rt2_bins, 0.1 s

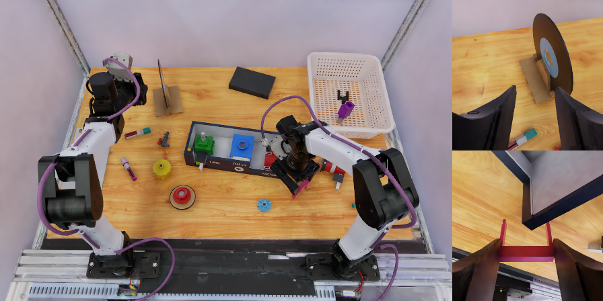R 237 -202 55, 0 1 -100, 66 -75 -1, 58. L 498 296 207, 95 -19 -26, -18 -98 3, 44. Camera -171 17 974, 50 1 -87, 1 -100 0

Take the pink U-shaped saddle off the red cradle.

0 128 128 128 128 128 128 204 128 128 128 128 128 128 124
